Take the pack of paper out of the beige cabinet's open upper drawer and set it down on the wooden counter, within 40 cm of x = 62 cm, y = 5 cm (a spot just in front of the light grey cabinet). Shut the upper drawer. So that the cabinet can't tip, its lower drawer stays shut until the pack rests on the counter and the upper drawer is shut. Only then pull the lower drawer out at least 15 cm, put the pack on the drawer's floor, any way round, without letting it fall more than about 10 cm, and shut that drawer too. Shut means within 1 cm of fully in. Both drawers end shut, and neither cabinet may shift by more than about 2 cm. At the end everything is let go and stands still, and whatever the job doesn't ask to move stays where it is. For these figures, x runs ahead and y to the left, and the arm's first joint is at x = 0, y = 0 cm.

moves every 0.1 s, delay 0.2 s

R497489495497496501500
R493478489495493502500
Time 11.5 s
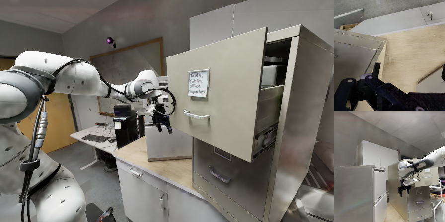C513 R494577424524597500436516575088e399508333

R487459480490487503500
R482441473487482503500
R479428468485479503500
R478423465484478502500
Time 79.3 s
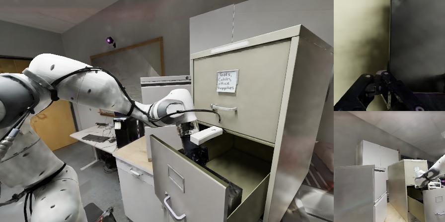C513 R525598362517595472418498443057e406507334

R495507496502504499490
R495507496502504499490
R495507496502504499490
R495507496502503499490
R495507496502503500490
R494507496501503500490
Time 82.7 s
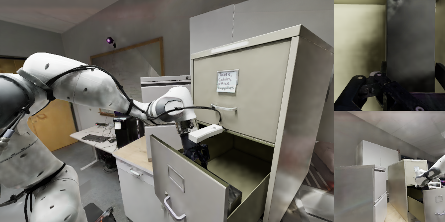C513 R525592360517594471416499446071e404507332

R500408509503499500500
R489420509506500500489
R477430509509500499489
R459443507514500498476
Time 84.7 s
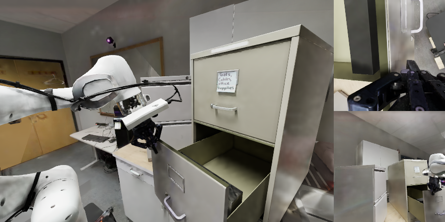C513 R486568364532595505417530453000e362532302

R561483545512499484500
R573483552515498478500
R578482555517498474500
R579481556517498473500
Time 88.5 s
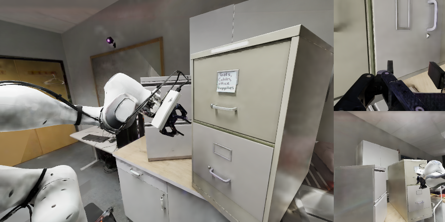C513 R516555387572563530445577469060e372523307

R498491502500499500514
R500490503
R500489503
R501489502
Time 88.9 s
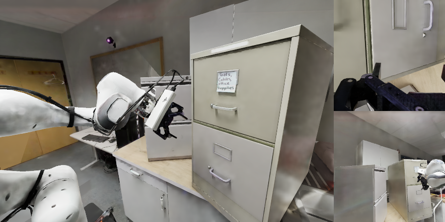C513 R513555385572563530445578469087e368526304

R501490502
R501492501
R501496501
hold
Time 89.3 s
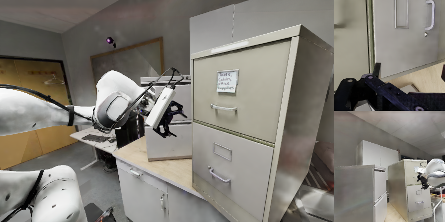C513 R513553386572562530446578468087e368526304

hold
hold
hold
hold
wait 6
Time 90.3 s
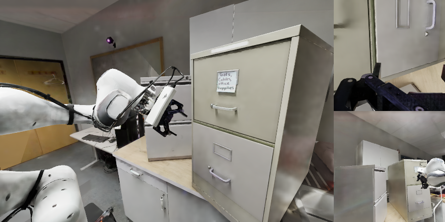C513 R513552386572563531446578468087e369526304

hold
hold
hold
hold
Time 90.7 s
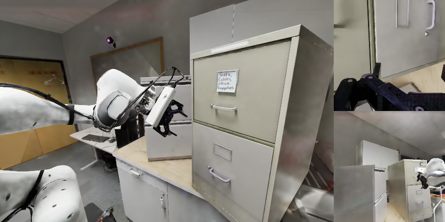C513 R513552386572563530445578468087e369526304

done
